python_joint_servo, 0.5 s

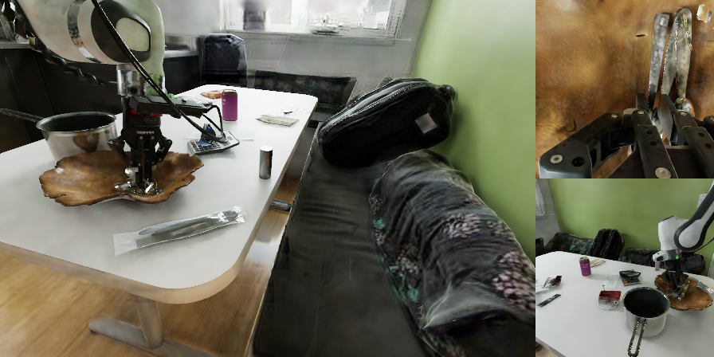R joints -11 32 16 -122 -22 140 -68, 495 33 34, -22 -13 -97, -98 3 21, 17. Camera 260 -494 331, 70 53 -49, 63 -78 6
arm.servo_j([-0.193, 0.563, 0.279, -2.137, -0.378, 2.444, -1.192])
arm.gripper.move(0.017)

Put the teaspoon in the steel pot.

arm.servo_j([-0.186, 0.563, 0.276, -2.133, -0.379, 2.444, -1.186])
arm.gripper.move(0.015)
